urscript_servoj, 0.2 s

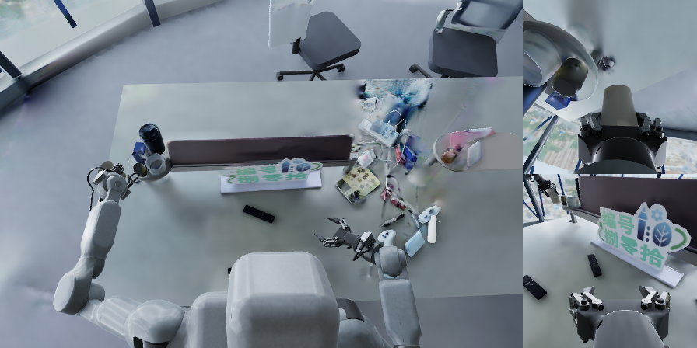R joints 78 -51 -119 115 21 -20 -54, 364 -277 173, 56 59 -57, 72 -69 0, 89. L joints 25 -31 4 -74 75 -23 51, 623 599 197, 56 36 -74, -70 69 -19, 68. Camera 17 -2 1394, 44 -3 -90, -4 -100 1
servoj([1.3567, -0.8866, -2.0846, 2.0146, 0.3579, -0.3536, -0.9409]) # right
rq_move(1) # right
servoj([0.4372, -0.5469, 0.0650, -1.2996, 1.3061, -0.4040, 0.8820]) # left
rq_move(61) # left

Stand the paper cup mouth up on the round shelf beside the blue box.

servoj([0.4103, -0.5824, 0.0942, -1.2944, 1.4947, -0.3960, 0.8144]) # left
rq_move(96) # left
